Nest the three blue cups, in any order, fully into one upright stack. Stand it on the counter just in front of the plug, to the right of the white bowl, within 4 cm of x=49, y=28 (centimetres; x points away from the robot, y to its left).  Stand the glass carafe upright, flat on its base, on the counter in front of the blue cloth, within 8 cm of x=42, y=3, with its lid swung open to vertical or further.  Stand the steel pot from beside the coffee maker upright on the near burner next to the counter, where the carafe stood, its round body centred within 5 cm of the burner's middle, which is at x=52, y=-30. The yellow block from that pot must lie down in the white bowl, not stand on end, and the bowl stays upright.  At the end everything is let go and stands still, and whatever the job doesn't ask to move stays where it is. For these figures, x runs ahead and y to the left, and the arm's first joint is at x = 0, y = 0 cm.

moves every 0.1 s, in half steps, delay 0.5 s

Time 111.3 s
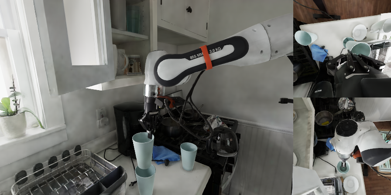C512 R505575387492599491427488432003e618492341

R500504500
R500504500
hold
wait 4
R503530499
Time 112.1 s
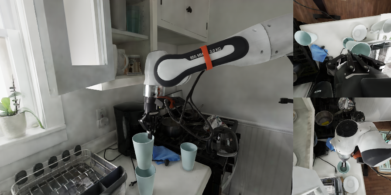C512 R506575387492599491428488432003e618492341

R507558498
R504608499
R500644500
R497650501
R496640501
R494600500
R493568502503498505498
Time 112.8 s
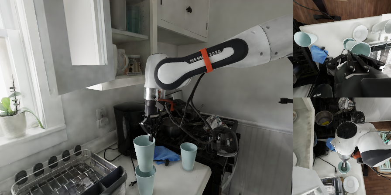C512 R507581387493599491427489433003e617492342

R491532501502498507498
R491510501502496507498
R500500500500500500498
hold
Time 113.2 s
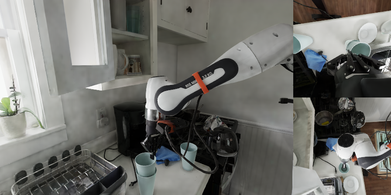C512 R508604387494599491426489434003e613493344

hold
hold
hold
hold
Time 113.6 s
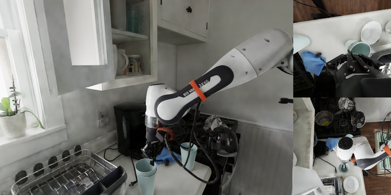C512 R507607387494599491426489434003e611494345

hold
hold
hold
R500500500500500500524
R500500500500500500524
R500500500500500500521
R500500500500500500512
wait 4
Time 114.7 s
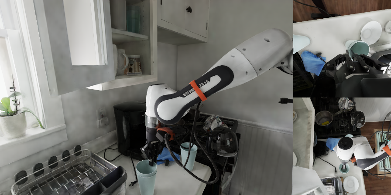C512 R507607387494599491426489434024e611494345

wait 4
R503470503500500500506
R505442504500500500506
R541422530500500500508
R574412556
R615434584
R642460599501496503500
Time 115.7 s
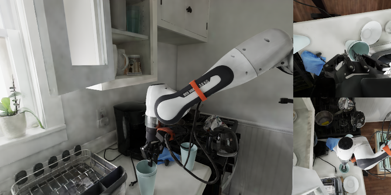C512 R508607387494599491426489434029e612494345

R656486602501494504500
R662500598501494504500
R661502593501494504500
R659500592501494503500
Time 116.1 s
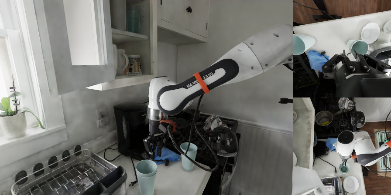C512 R515597393494599491425490435037e618492343

R653502591503492503500
R648504589503492503500
R610522564501494503500
R573536541501494503500
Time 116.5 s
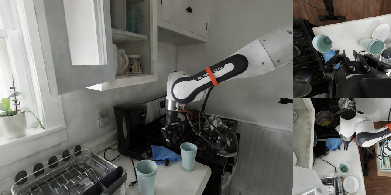C512 R538596411493599490425489435037e626491341

R532530517501494503500
R508520509503494503500
R495510509505494504500
R494504511507494504500
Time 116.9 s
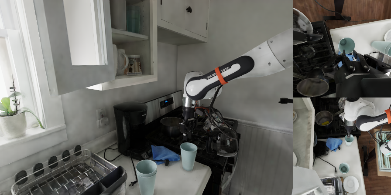C512 R561598426493599491425488435037e631491340

R494502513507496504500
R494500511505496504500
R496500507503496503500
R496500505
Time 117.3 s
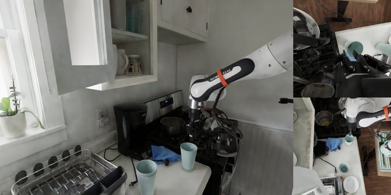C512 R566601427493599489426488434037e632491340

hold
hold
hold
hold
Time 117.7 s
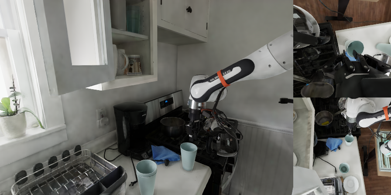C512 R565601428492599490427488433037e632491340

R498526499
R497552497500502500500
R495568496
R494572494
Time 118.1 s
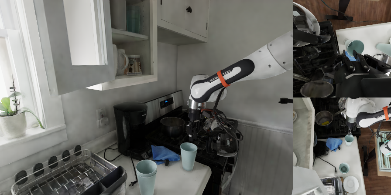C512 R565601428492599491428488432037e632491340

R493550496499502502463
R492526497499502502463
R494506498499502504467
R494496498499502504477
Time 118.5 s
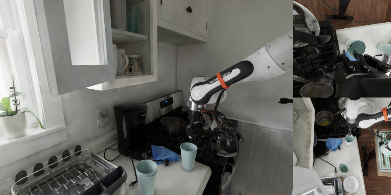C512 R566606428492599492427489432037e631491341

R494496498499502504487
R494496498
hold
hold
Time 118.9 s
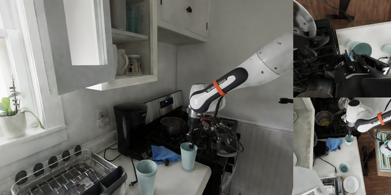C512 R565613428493599492427490432013e628492344

hold
hold
hold
hold
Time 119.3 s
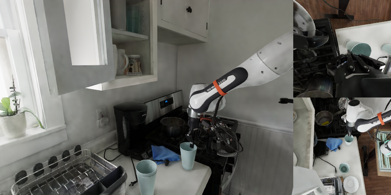C512 R565613428492599492427489433003e628492344

R488476492
R477454482
R452414465
R435378449
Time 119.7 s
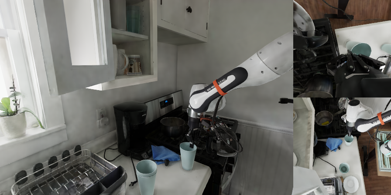C512 R565613428491599492427488433003e629491343

R424354437
R421342434
R418348429497504495498
R414358428496504494498
R399386418496504494498
R386410412496504494498
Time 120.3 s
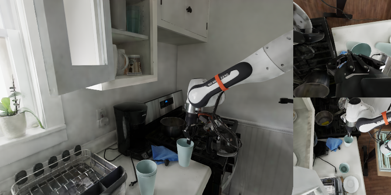C512 R556600423490599493428488432003e631491339

R373446406496504492498
R366472403494504492498
R364492407494504492498
R365500411494504492498
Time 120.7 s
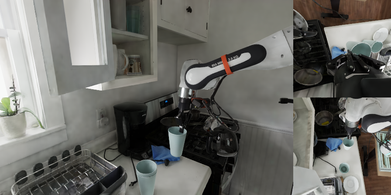C512 R542578412489599493428487431003e634491334

R388502431494506492498
R408500448496506494498
R443498475496506494498
R468496494497506495498
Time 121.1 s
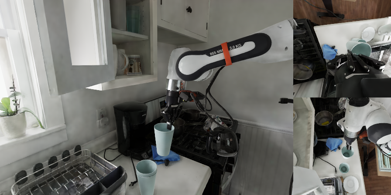C512 R523571397488599494429487431003e630491334

R485496501497506495498
R491496501497506495498
R496496501497504495498
R496498499497504495498
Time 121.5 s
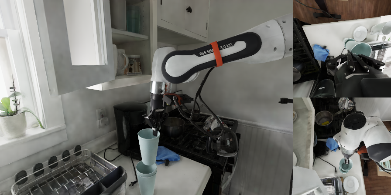C512 R509572386490599492429487431003e623491337

R498498499497504495498
hold
hold
hold
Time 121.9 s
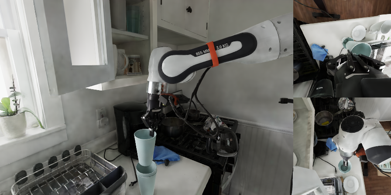C512 R507572387489599492428487432003e621492339

hold
hold
hold
hold
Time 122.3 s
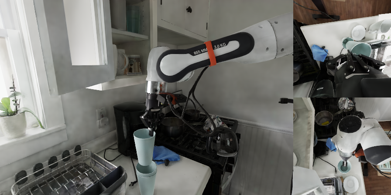C512 R507571387491599491427487433003e620492340

hold
R508532503
R514564502
R513620504
R509664505
R506662506
R505640504503496503498
R503596503505496504498
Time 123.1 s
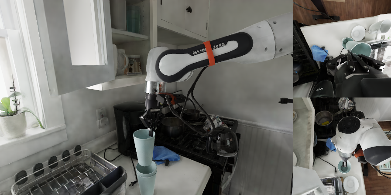C512 R507573386492599490426487433003e619492340

R501562503504496506498
R501532503506496506498
R503514503504496506498
R503506503504496506498
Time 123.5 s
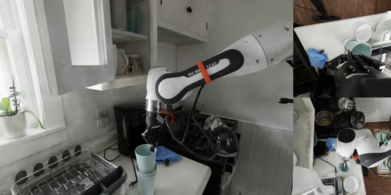C512 R508595386494599489425488435003e616493342

R503506503504496506498
R503506503504496506498
R503506503504496506498
R506504502505496504498
